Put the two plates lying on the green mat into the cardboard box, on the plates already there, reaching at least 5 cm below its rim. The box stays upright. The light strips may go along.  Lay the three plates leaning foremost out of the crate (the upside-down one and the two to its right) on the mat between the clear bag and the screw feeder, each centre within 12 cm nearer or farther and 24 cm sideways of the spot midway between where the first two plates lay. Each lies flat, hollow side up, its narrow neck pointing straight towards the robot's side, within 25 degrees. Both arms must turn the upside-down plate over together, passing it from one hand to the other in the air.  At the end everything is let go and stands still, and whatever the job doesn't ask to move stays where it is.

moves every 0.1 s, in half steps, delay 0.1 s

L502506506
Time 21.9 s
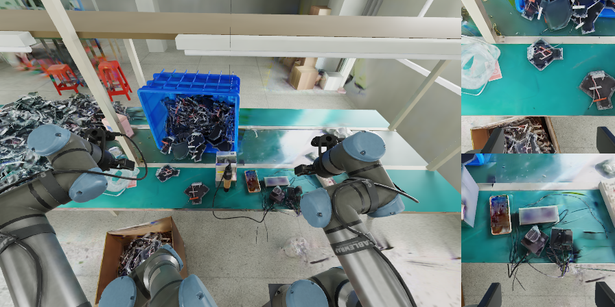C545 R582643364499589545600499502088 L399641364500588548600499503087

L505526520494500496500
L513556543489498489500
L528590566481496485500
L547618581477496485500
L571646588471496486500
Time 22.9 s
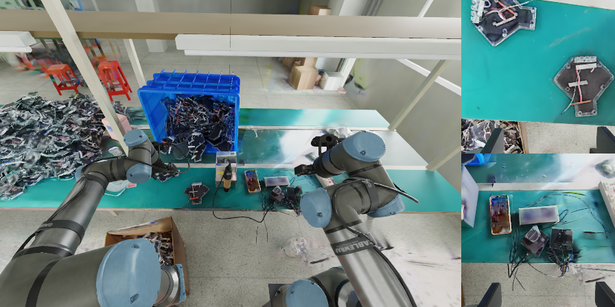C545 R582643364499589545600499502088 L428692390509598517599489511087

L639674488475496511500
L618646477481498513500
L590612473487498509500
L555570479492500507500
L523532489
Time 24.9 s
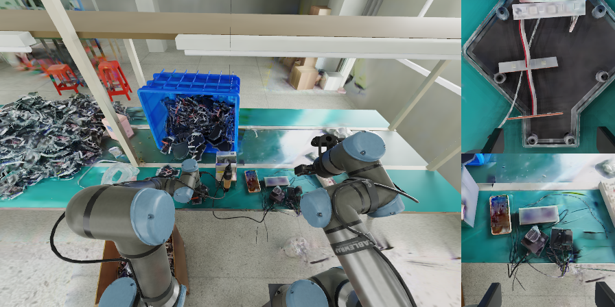C545 R582643364499589545600499502088 L457741386500600500599500515087

L502506496502500498484
L500506498502500498460
L500502500500500498460
L500500500500500500460
L500500500500500500460
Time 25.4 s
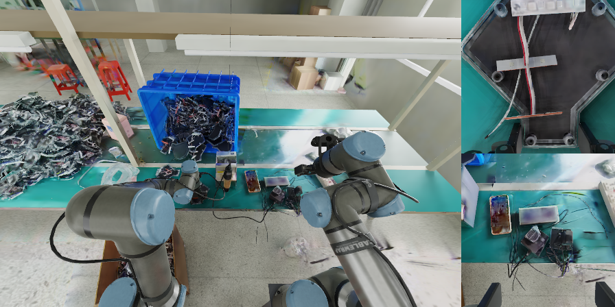C545 R582643364499589545600499502088 L457741386501600501599499515055

L500500500500500500460
L500500500500500500460
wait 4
L500478496
L498456492
L499416478
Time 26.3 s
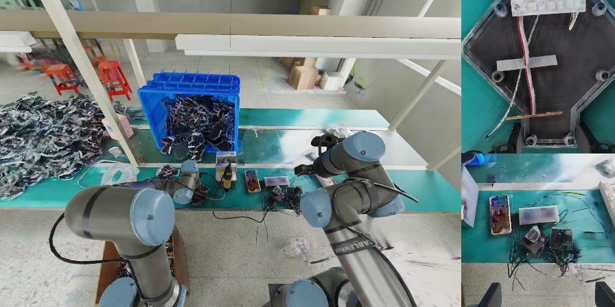C545 R582643364499589545600499502088 L457740385501600500599499515055

L500396468
L501424476
L500466492
hold
hold
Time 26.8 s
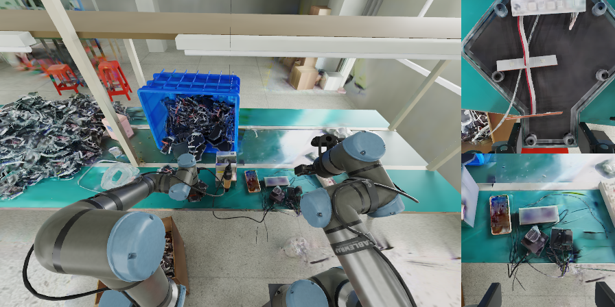C545 R582643364499589545600499502088 L457726381501600500599499515055

L490498501
L464498502
L424498499
L384498493
L351498483
L330500470502498500490
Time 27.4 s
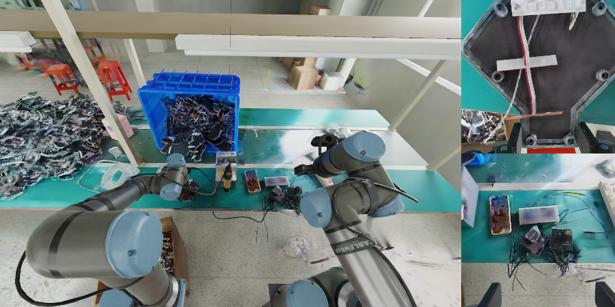C545 R582643364499589545600499502088 L442726380501600500599499515055

L317500451
L314504432
L317506413500498502490
L330510399
L347510386
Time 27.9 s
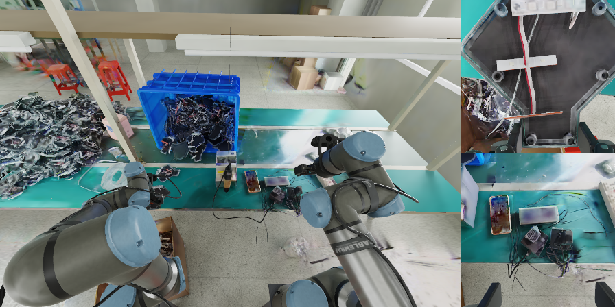C545 R582643364499589545600499502088 L401727366500600501599499516055

L367512382
L389514381500498500490
L411516386
L434514398
L451512415
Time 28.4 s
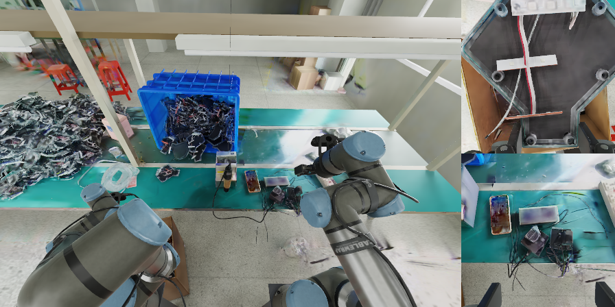C545 R582643364499589545600499502088 L374730340500600501598499517055

L468510436
L480508461
L493504484
hold
hold
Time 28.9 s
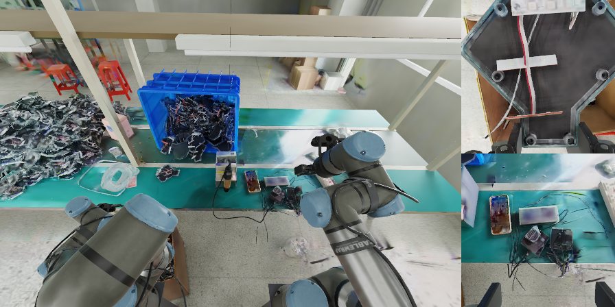C545 R582643364499589545600499502088 L368732329500600501598500517055

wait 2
L498502500
L490508503
L480522507
L467536510
L457548513
L451560515
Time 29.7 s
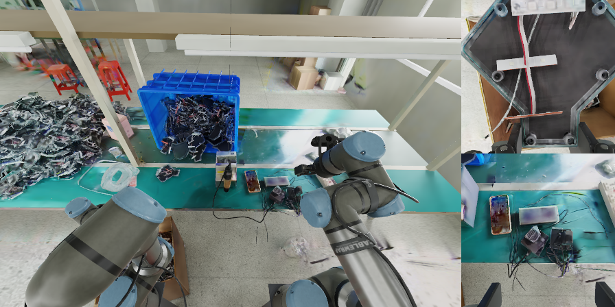C545 R582643364499589545600499502088 L364736330500600501598500517055

L449574515
L447586513
L449598509
L454610505
L462620502
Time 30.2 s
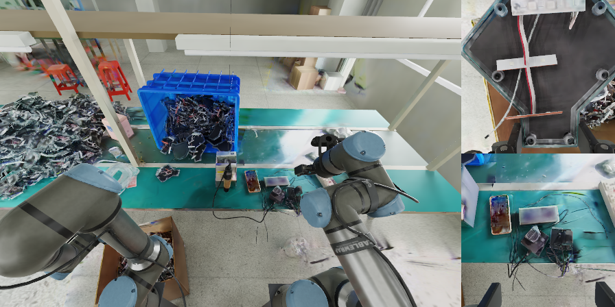C545 R582643364499589545600499502088 L353755333500600501598500517055

L470624498
L480628493
L491630487
L503630482
L513626479
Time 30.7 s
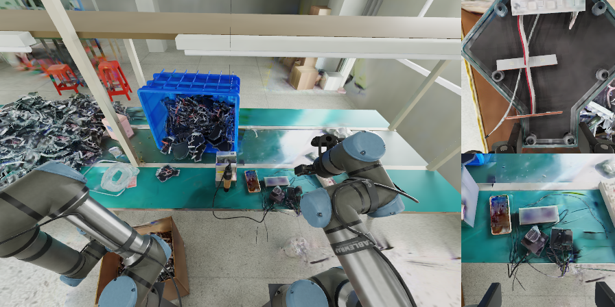C545 R582643364499589545600499502088 L347784332500600501598500517055

L524618475
L532608474
L536598474
L538584476
L537570478
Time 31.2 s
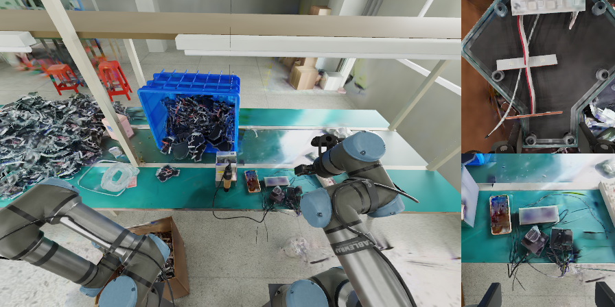C545 R582643364499589545600499502088 L353809327500600501598500517055

L533556482
L525542485
L515524491
L506510494
L502504498
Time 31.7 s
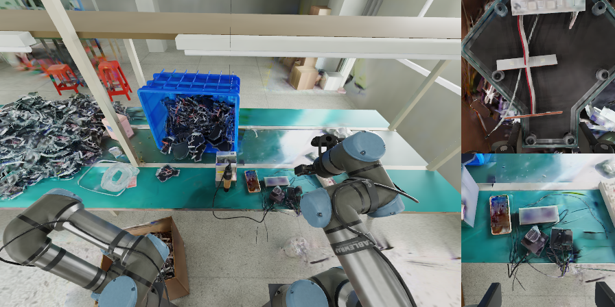C545 R582643364499589545600499502088 L359819323500600501598500517055

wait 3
L500504500
L500504500
L500506500
L500500500
hold
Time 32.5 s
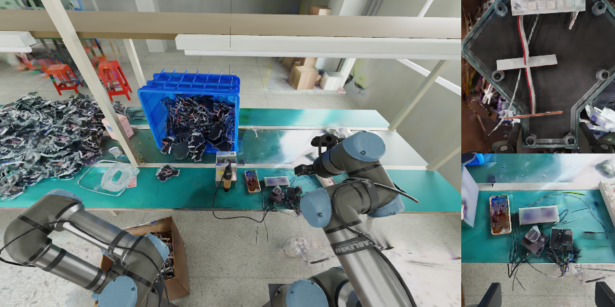C545 R582643364499589545600499502088 L359820323500600501598500517055

hold
hold
L500500500500500500517
L500500500500500500517
L500452500500500500517
L500404500500500500511
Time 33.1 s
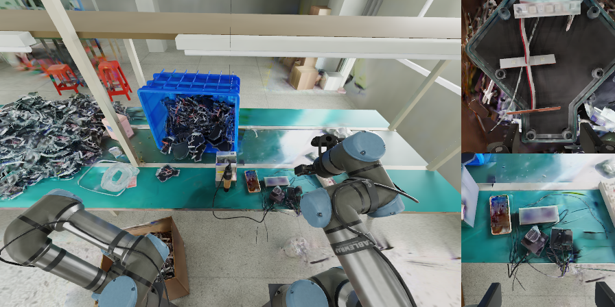C545 R582643364499589545600499502088 L360819323500600501598500517067

L511368513500484500500
L522372525500466500500
L532372534500454500500
L530372534500454502500
L530372534500454502515
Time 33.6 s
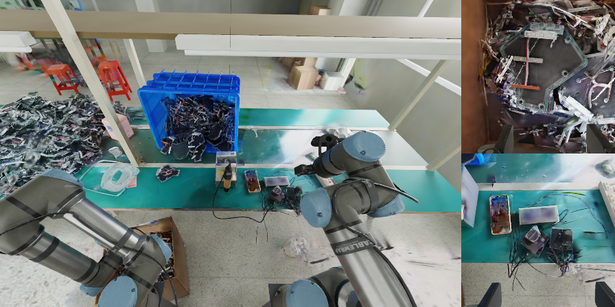C545 R582643364499589545600499502088 L364791327500600500593499537072

L532374534500454500515
L532372534500454500513
L532374534500456500500
L530372534500456502500
L530372534502454502500
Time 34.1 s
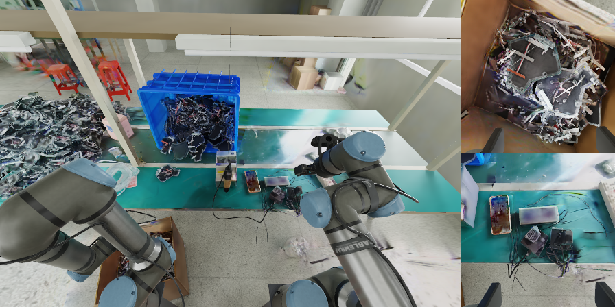C545 R582643364499589545600499502088 L371762335500600500573500568087

L530372536502454502500
L532372536502454500500
L519420523500472500500
L507466510500488500500
hold
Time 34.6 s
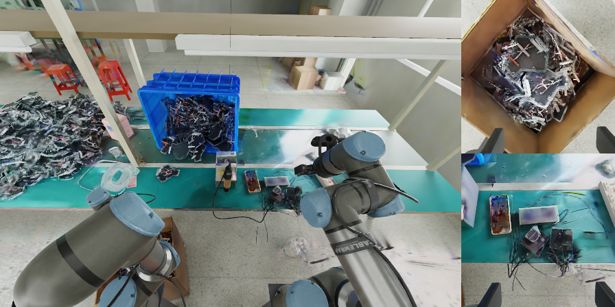C545 R582643364499589545600499502088 L377737341500600501549500587087

hold
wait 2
L498498506
L495492522500496500500
L489484547500492500500
L485478575500488500500
